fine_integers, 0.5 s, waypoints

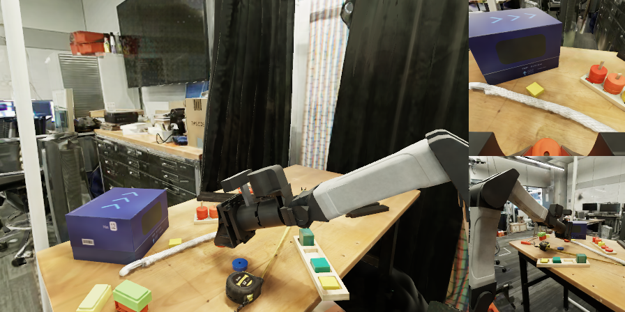R 505 122 49, 90 22 -39, 23 -97 -1, 32. Camera 67 476 393, 72 -66 -23, -68 -73 -2
50526,12189,4879,-24946,-2875,-16556,3229

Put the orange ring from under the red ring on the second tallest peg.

61478,1848,7688,-25529,-383,-18022,1958
